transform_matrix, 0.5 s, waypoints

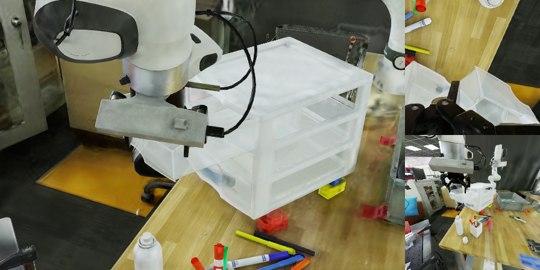R 421 -22 326, 8 33 -94, -83 55 12, 83. Camera 188 -630 760, 39 75 -53, 89 -46 0
matrix: -0.555 -0.828 0.084 0.421 -0.769 0.549 0.328 -0.022 -0.318 0.117 -0.941 0.326; gripper: 0.083

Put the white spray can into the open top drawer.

matrix: -0.052 -0.999 -0.015 0.394 -0.844 0.036 0.536 -0.081 -0.534 0.041 -0.844 0.237
